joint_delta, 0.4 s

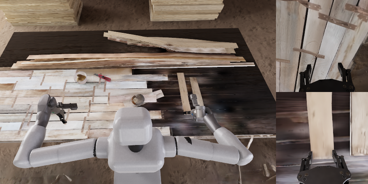R joints 111 102 -137 -114 98 45 -22, 330 -426 24, 36 1 -93, 1 -100 -1, 53. L joints -68 100 78 -99 -6 18 -80, 278 533 109, 1 0 -100, -95 -32 -1, 71. Camera -151 -12 1224, 50 -1 -87, -2 -100 0

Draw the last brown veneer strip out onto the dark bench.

R456481518510501469510520 L500500500500500500500501
